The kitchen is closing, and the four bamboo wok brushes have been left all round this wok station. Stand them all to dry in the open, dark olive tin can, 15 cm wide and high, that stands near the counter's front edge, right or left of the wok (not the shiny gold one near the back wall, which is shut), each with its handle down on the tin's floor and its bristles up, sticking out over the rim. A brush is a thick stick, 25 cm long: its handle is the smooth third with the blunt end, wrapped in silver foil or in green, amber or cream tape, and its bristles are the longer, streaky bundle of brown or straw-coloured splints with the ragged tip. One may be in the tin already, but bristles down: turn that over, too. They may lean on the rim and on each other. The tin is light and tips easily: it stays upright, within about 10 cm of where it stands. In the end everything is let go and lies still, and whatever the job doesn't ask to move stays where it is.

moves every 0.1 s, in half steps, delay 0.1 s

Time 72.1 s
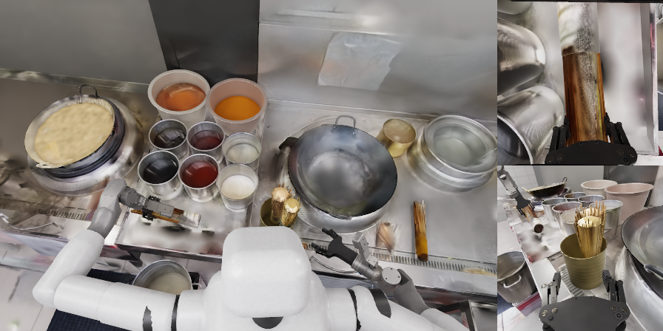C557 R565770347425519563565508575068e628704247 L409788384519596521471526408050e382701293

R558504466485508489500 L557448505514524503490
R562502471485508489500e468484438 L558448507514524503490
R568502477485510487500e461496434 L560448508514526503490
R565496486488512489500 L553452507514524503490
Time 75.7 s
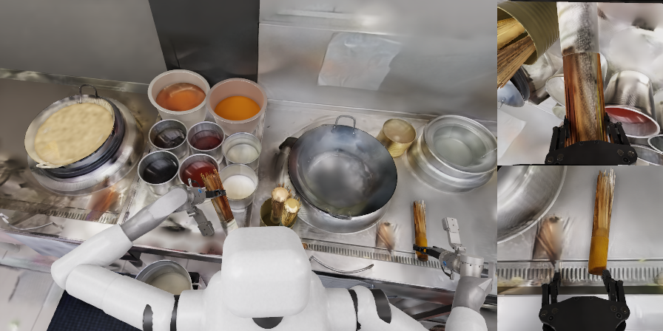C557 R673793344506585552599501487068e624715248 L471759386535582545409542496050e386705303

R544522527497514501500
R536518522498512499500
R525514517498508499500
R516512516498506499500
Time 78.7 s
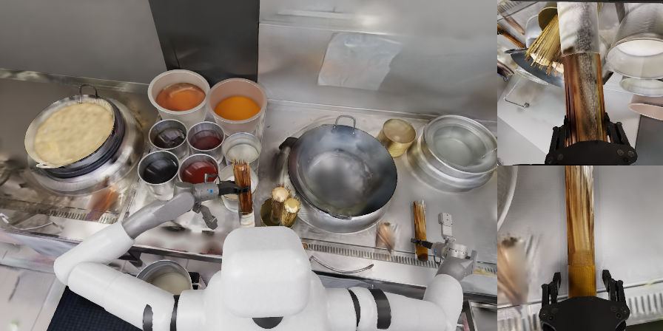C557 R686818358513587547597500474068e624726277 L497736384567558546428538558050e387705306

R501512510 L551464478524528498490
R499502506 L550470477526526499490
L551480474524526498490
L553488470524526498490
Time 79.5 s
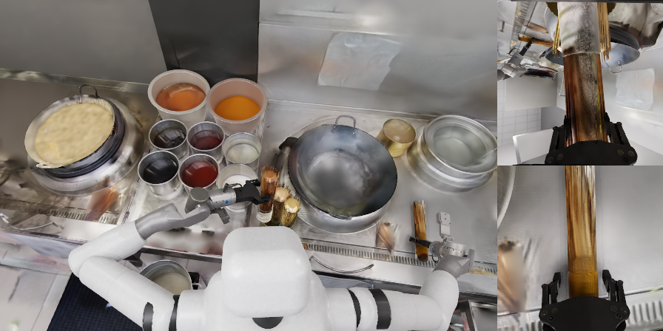C557 R686820359512587547597500474068e624727280 L518729375584540537457507590050e392711311

L540544495514510496490
L527552497506504497490
L514566496
L511572493
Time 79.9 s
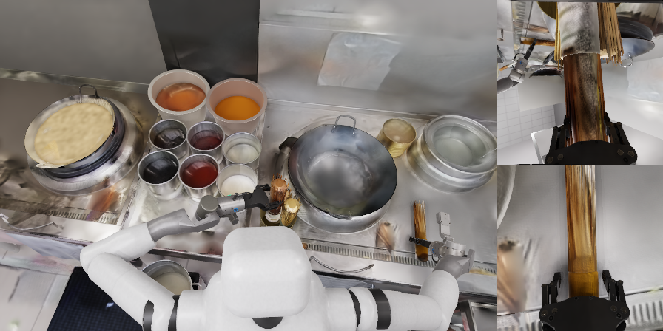C557 R686820359512587547597500474068e624727280 L526738374587534535463498593050e396716314

L507576492
L506550494497500501490
L507550495
L509560496e516534493
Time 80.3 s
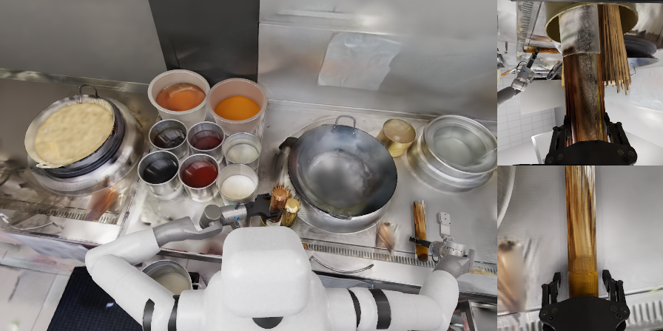C557 R686820359512587547597500474068e624727280 L527750372587535535463499593050e397720313

L510576490e517538491
L508550493
L507548495
L508552498
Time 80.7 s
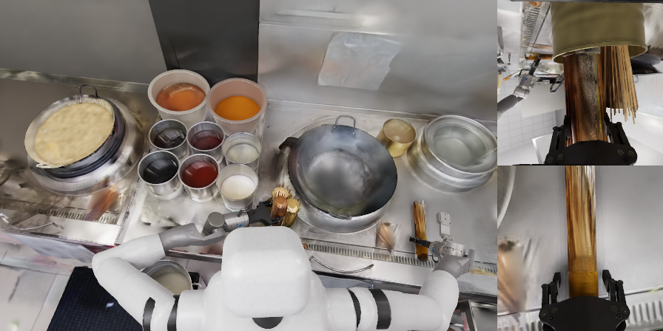C557 R686820359512587547597500474068e624727280 L529762371587535535463499593050e400726312

L508556493
L506544497
L505534498
L503520499
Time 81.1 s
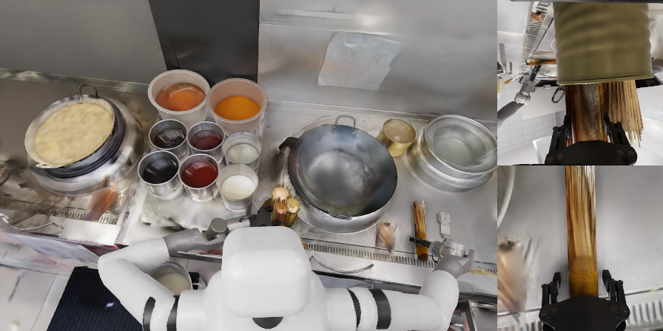C557 R686820359512587547597500474068e624727280 L530772370587535535463499593050e402729311

L504516498
L504518498e505494512
L504518498e504492514
L504514498
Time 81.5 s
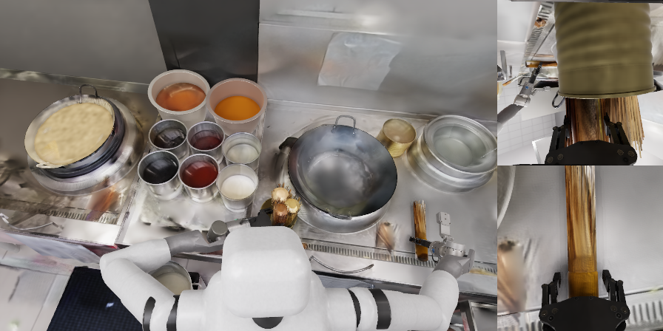C557 R686820359512587547597500474068e624727280 L530775369587535535463499593050e403730312

L504512500
L504510500
L504510498
L504510498
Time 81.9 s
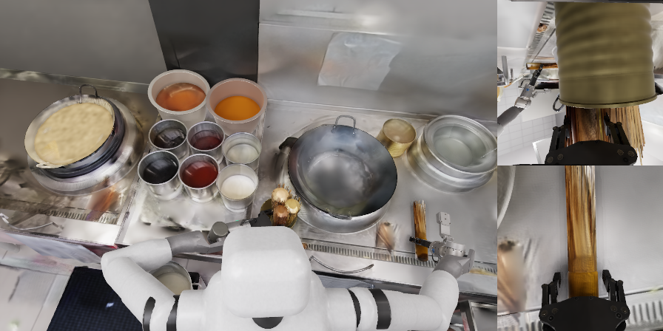C557 R686820359512587547597500474068e624727280 L531778369587535535463499593050e404729313

L503510499e503492511
L503504499e502490513
hold
hold
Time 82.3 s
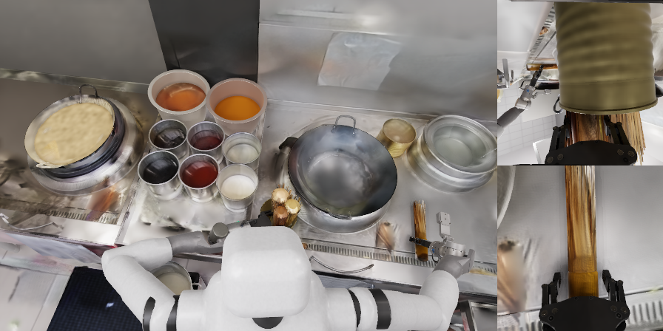C557 R686820359512587547597500474068e624727280 L531779369587535535463499593050e404729314

hold
hold
R500500500501500498460 L502498501500500500516
R500500500501500498460 L502500501500500500516
R500500500500500500460 L500500500500500500513
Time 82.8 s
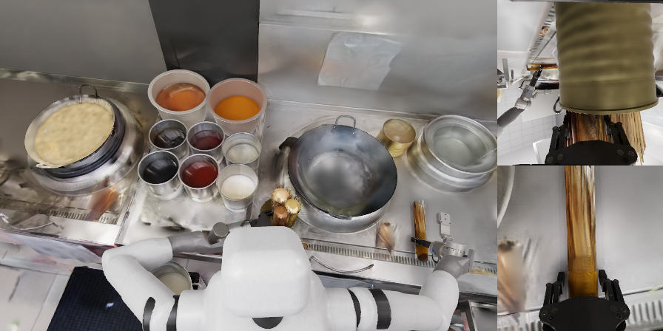C557 R687820359513587547597500474051e624727280 L531779369587535535463499593056e404729314

R499500502500500500460
R500500500500500500460
R500500500500500500460
hold
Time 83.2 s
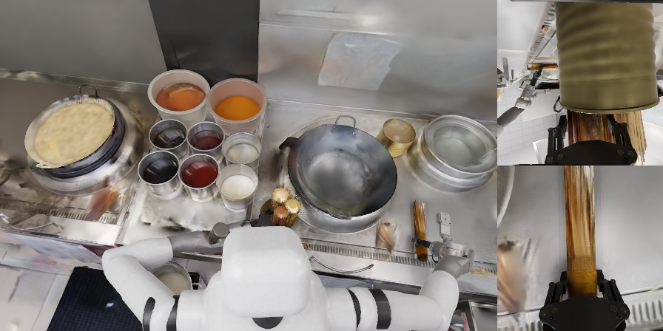C557 R687820359513587547597500474047e624727279 L531779369587535535463499593064e403728314

R498480499 L481488494
R498460496501502498490 L463476488498498499500
R502438492 L453474485
R498430487 L454478483
R500450491 L470486488
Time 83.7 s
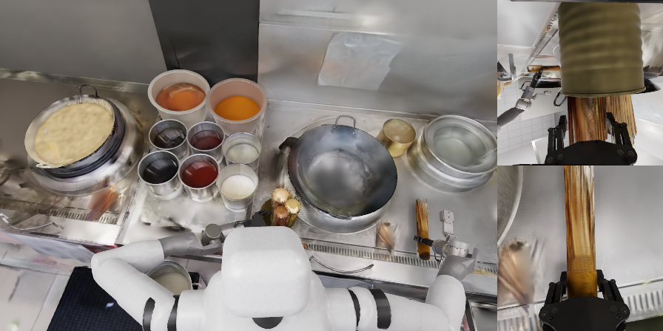C557 R686811358513587548596500473047e625724273 L524775366587535535462500593064e398724310

R487446507507496504490 L465464489490496494500
R473428519513494510490 L449436485478492490500
R465414529517492510490 L453424498475488488500
R459420527519492511490 L471422507472486484500
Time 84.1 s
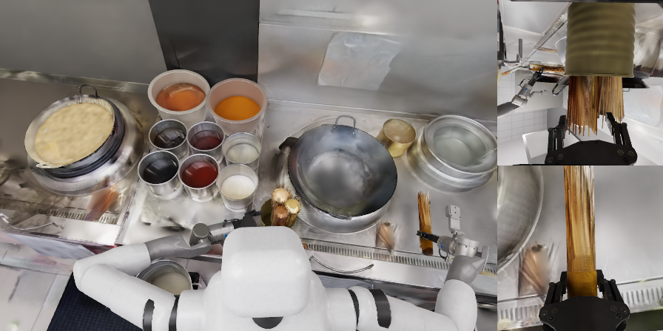C557 R681798361508584553597506476047e627720266 L515767364587535535458513590064e391718304

R453426526519492511490 L488426514473486483500
R451426525519490511490 L495432520473486483500
R447426525521488512490 L503438527473484483500
R446426522521490512490 L508442530473484483500
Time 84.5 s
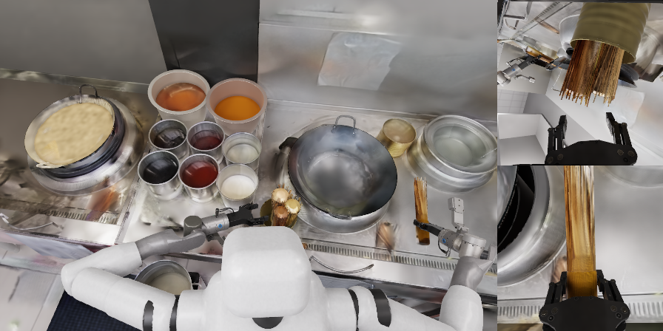C557 R671783366497576565597517484047e627718260 L513753367587532538452538579064e388713301

R448436519517490510490 L513452526475488483500
R449442517514490508490 L517458523478490485500
R460456514510492506490 L512470519484490488500
R458456513512490507490 L512472519483490490500
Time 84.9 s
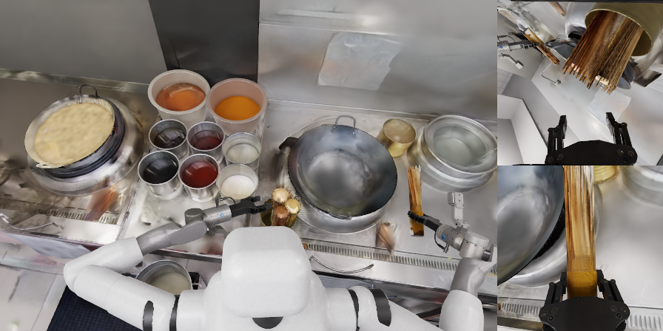C557 R661770370488568572597525494047e625719255 L515744372587529541450558565064e389713304

R450454511512488507490 L515470518477490487500
R457458510510490506490 L514470515484492488500
R455458511510490506490 L512476516483492490500
R447454512510488506490 L513476517477490487500
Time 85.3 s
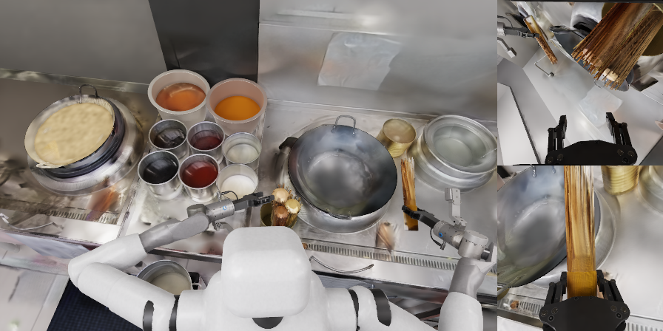C557 R652762372479561576596529503047e624719254 L517739375586529543451571551064e390715306

R453458510509488505490 L513478514484492488500e513518510
R454458508509488505490 L511480513483492490500e514520508
R448456507509488508490 L511484513475490488500
R454460508508490507490 L512484511481492489500
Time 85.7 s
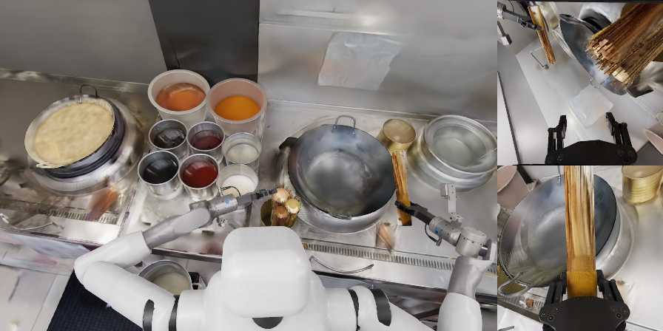C557 R641754374470556578594532513047e624720253 L520735378585528544455582536064e393718308

R455460507509488505490 L510486510481494489500
R448452507510486506490 L508486509475492488500
R453458506509488505490 L506486510480492491500
R453458506509488505490 L508486507481494489500
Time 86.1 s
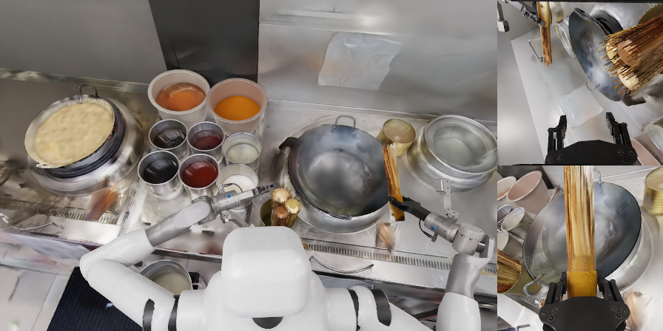C557 R631746376461550578591535523047e623720252 L521733380585529544460590519064e395719310

R446452506510488506490 L508488507476492489500
R453456506510488503490 L505490507480492491500
R452458503510488503490 L506490506481494489500
R447452504511486504490e496510507 L504492505476494489500
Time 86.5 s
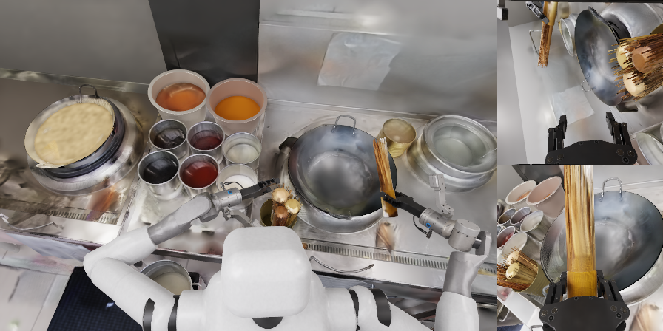C557 R621738376453544577587536533047e623721252 L523730381585530543466594502064e396720312

R452456503509488505490 L504494505480494491500
R452458503509488505490 L502494504476494489500
R443456502510486506490 L503494502468494487500
R461470501507490504490 L501494503480496491500e512518500
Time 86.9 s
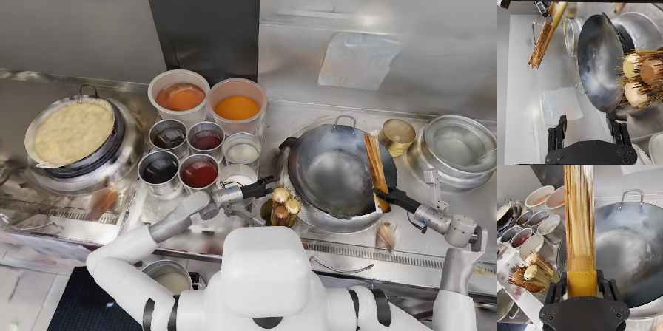C557 R611729377445538575583537543047e623722254 L524729381586531541474595483064e398722312

R469478498505492503490 L501494503480496491500e510518499
R464476498505490503490 L500496500468494487500
R457474499505488503490 L499492502467494486500
R456476500508488502490 L498492499467494486500
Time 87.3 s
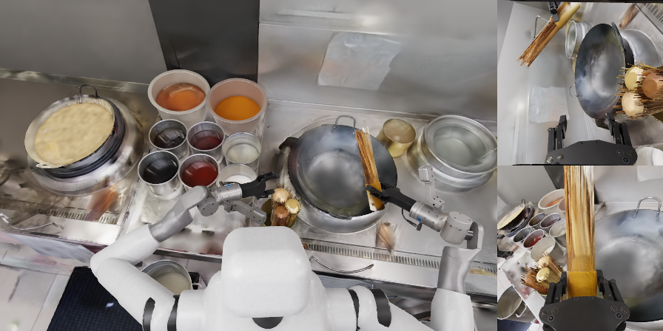C557 R604725377439534572579536549047e623722254 L524728381587532538483591463064e399724313

R453478498507488504490 L496492500467494486500
R451480497507488504490 L494490499466496483500
R452486496505488503490 L491490500466498483500
R452488496505490503490 L491490500465498485500
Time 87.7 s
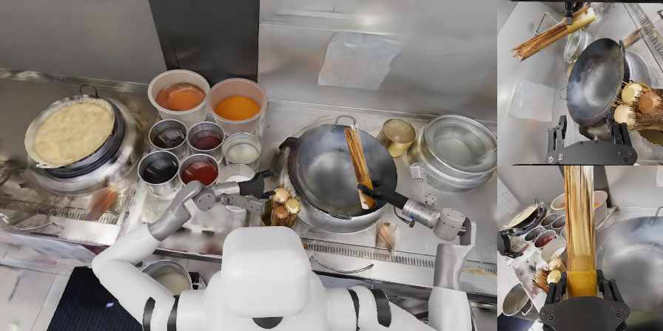C557 R595721376433529568574536557047e623723256 L523726380590530532494580440064e400726312

R452490496505490503490 L491488500466498483500e509520492
R452492496507488504490 L489488499466498483500e510522490
R452494496507488504490 L487488499466498483500
R450494495504488505490 L487486499467498481500
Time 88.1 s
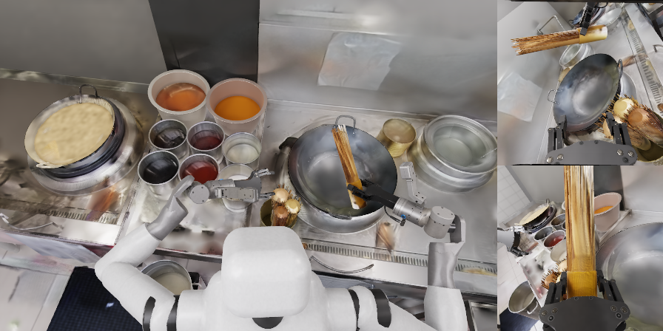C557 R585720375428526564569535564047e623724257 L521723379593527525504562421064e401729311

R450496495505490503490 L487486499467500481500
R451496493505490503490 L487488499467502481500
R449498492505488503490 L484486500467500481500
R451498493505488503490 L483486497467500481500
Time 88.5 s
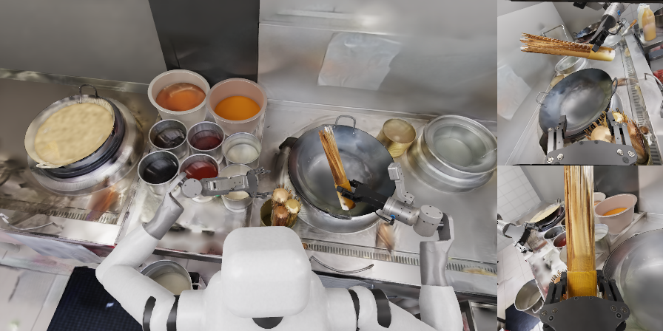C557 R576720374423522559563534570047e622725258 L518720378596519519510539409064e402731309

R451498493503490502490 L483486497467502481500
R451496493503490502490 L482486499468504480500
R452496491505490503490 L482486499468504480500e513524489
R452498491505490503490 L482488499468504480500e514524487
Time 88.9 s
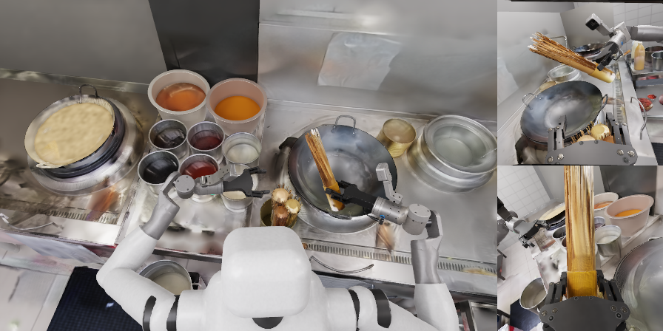C557 R566720373418520554558533575047e622726259 L515716377599509512511514402064e402733307

R452498491504490505490 L482484499469504478500
R452498491504490505490 L479486500468504480500
R450498490505490503490 L480486498469504478500
R451498489505490503490 L482486499469504478500
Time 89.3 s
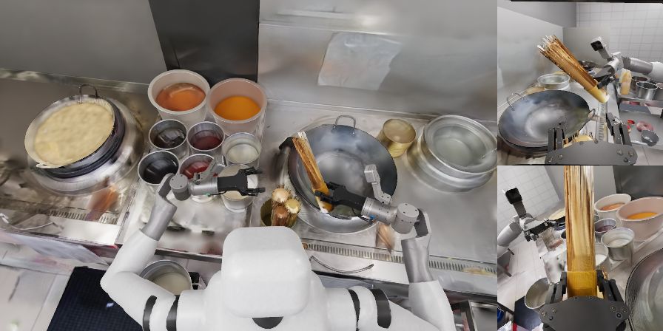C557 R557720371414517549552532579047e622727261 L511713376600495508508489401064e404737304

R453498490503490502490 L482488499469506478500
R453498490503490502490 L479488500469506478500
R453498490505490503490 L482492499471506479500
R458498490503492502490 L487492499474506481500e519522488
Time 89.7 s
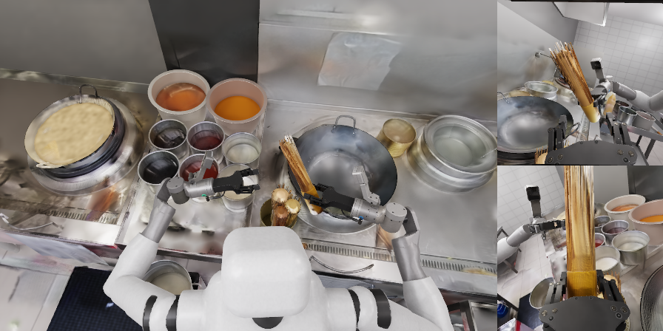C557 R547720369411514544546531583047e622728263 L507709375598480506499467406064e406740302

R470498492503494502490 L493496501482504487500e517520491
R476496493503494502490 L502494501489502491500
R478498494 L508494502492502493500
R481498494502496501490 L510494503494500494500
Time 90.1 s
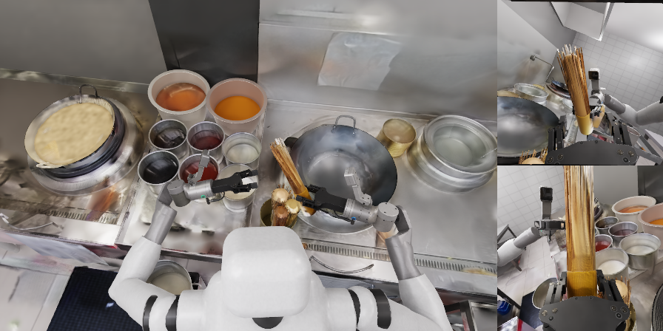C557 R541720367409513540542530586047e622729265 L507708375596473506493456410064e408743301

R484498496 L508496502495500497500
R486498497 L507496499495502497500
R488496498502498501490 L507496499
R489498496 L509498500
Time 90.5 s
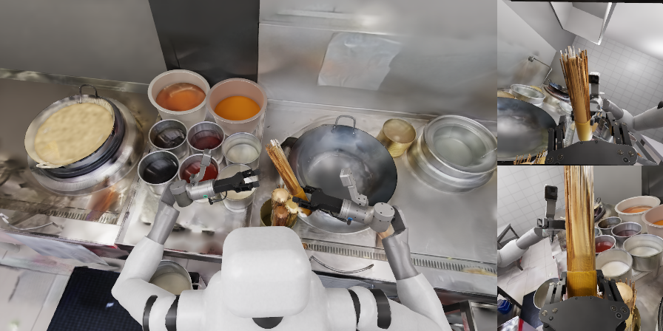C557 R538720366409512539541529586047e621729266 L508707375595470506491453412064e410744301

R490498497502496501490 L511498501
R490498497 L512498500
R496498500 L507498499
hold
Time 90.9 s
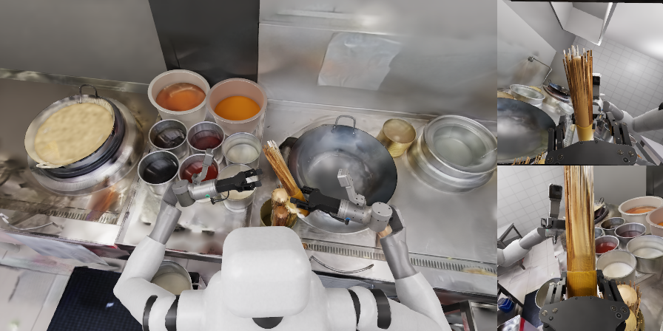C557 R537720366408512537539529587047e621730266 L510706375595470507491453412064e411744302

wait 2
L529492505500500500508
L551484508500500500508
L552482506500502500505
L540486507
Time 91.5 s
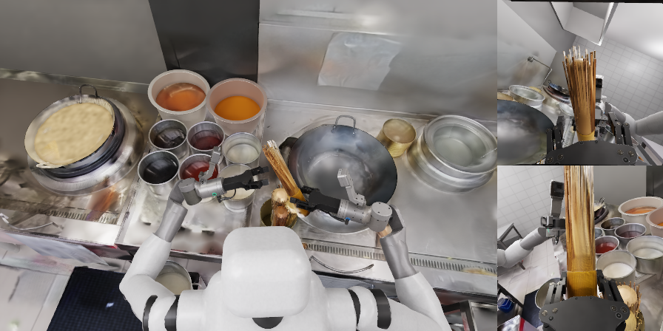C557 R536720366408511537539529587047e621730267 L516704376595470507491453412071e415745305

L529490505
L523492504
L521494503
L517496503
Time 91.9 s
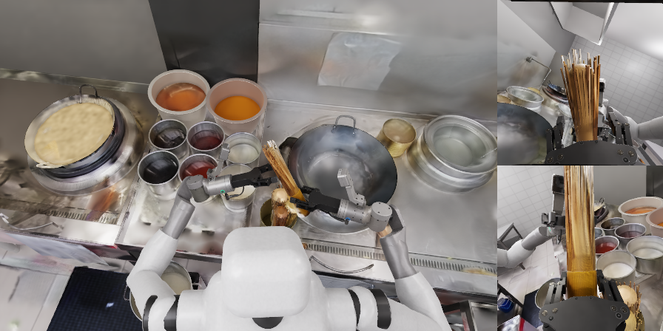C557 R536720366408511537539529588047e621730267 L523702377595470506491453412071e419746308

L513498501
L512498502
L511498501
L511498501
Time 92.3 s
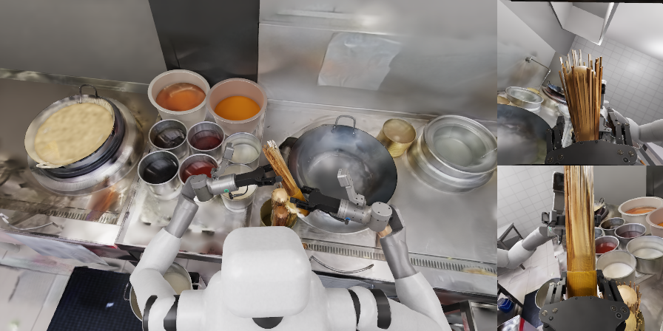C557 R536720366408511537539529588047e621730267 L525702377595470506491453412071e421746309

L510498503
L508498502
L503500502
Le508506498
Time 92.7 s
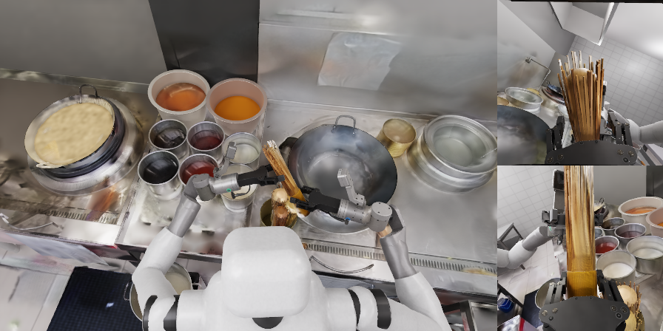C557 R536720366408511537539529588047e621730267 L527701377595470506491453412071e422746310

Le508506498
hold
hold
L500500500498500499460
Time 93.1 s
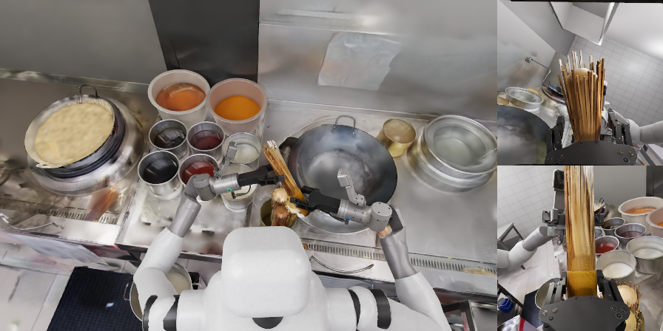C557 R536720366408511537539529588047e621730267 L527701377595471506491453412071e423747310

L500500500498500499460
L500500500500500500460
L500500500500500500460
L501500498500500500461
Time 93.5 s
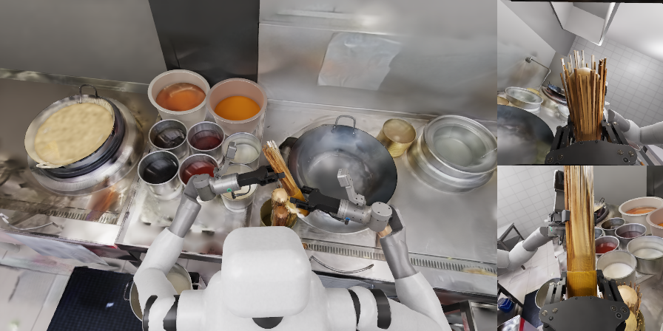C557 R536720366408511537539529588047e621730267 L527701377595470506491452413039e423747310

L501500498500500500461
L500500500500500500461
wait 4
R500500500500500500526
R500500500500500500526
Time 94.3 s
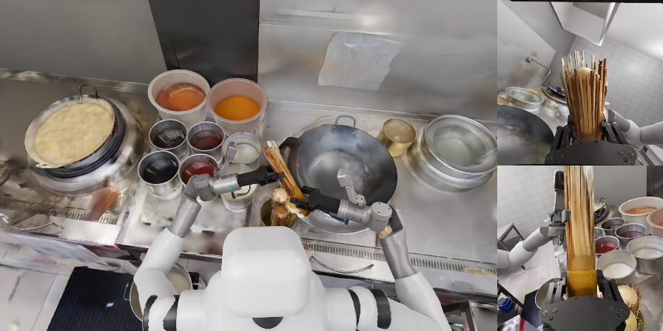C557 R536720366408511537539529588048e621730267 L527701377595470507491452413039e423747310

R500500500500500500522
R500500500500500500506
hold
hold
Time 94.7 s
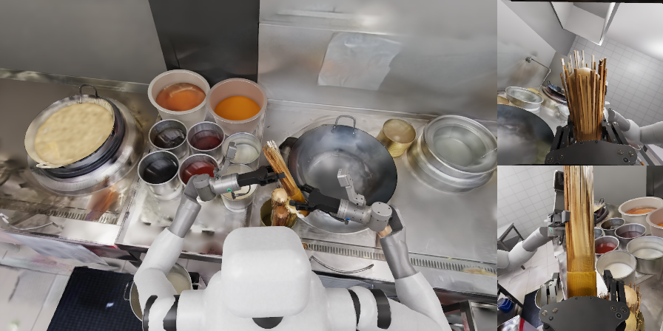C557 R536720366408511537539529588071e621730266 L527701377595470506491452413039e423747310

hold
R517498494 L474502510
R533494486 L444508521
R526498491 L456508521
R526502491 L460508505498498508490
R533502486 L450510490497498514490
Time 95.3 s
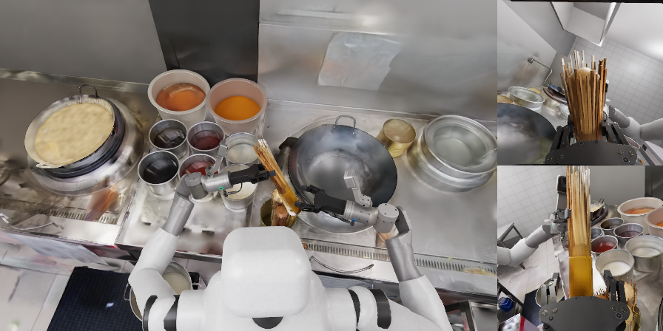C557 R541719364408511537539529588071e622728263 L520703380596471506491452413039e418745309

R540498486 L442524481495496525490
R540494486 L446534469495496534490
R526498491 L466522479497498521490
R525482493 L477526484500496521490e476492477
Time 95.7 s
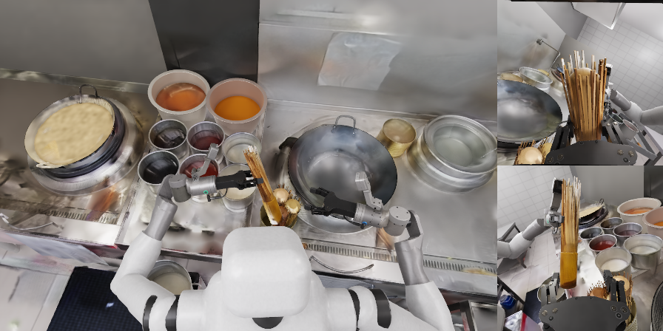C557 R548718361408511537539528588071e622727259 L510707375599488509501448415039e408741304

R526468490 L480540482500494525490e475490475
R523468492 L479532484500494521490
R515476494 L486530488499494518490
R509478496 L491528492502494517490
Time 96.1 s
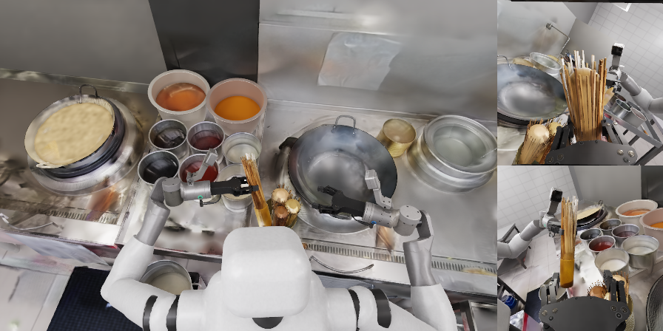C557 R553712360408511537539529587071e622726258 L506714372599503512512448415039e404739300

R506480494 L492524493501496514490
R505484496 L493520496500498512490
R502488497 L492516498501498510490
R502490497 L494514499501498507490e482484495
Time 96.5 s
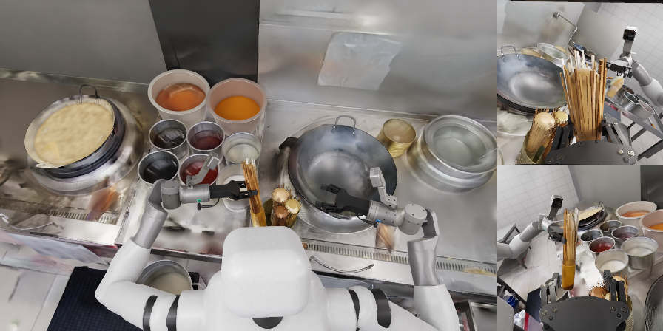C557 R554708359408511537539529587071e623725258 L505718371598512515519450416039e401737298

R501492498 L497510498e484484496
R499492497 L498510499502498505490
R500492496e506488497 L498510499502498505490
R502490497e506486497 L497510498501498507490
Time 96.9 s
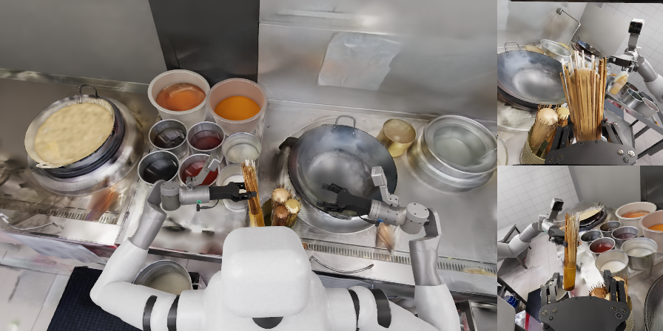C557 R555707359408511537539529587071e623725259 L504720371598515516521451416039e399735297

R501494498 L497512498501498507490
L497506498
L497504501
hold
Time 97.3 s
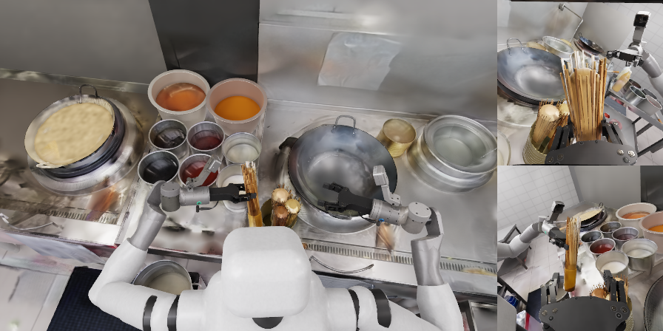C557 R555705359408511537539529588071e624723259 L504722370597518517524452416039e398735297

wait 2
L502504508509494505490
L506508515517490510490
L509510517525490512490
L513512521529488514490
